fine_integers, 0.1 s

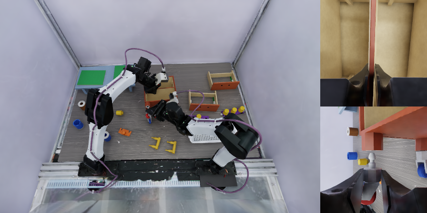R 276 36 131, 66 66 -35, 3 -49 -87, 24. L 421 7 112, 11 -62 -78, -99 -12 -4, 7. Camera -164 -24 929, 51 0 -86, -1 -100 -1
27613,3625,13085,-19689,4127,-7648,2356,42073,744,11232,19570,-17535,7345,735

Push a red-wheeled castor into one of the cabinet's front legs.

27569,3659,12980,-19717,4132,-7608,0,42090,1052,10943,19804,-17466,7295,12
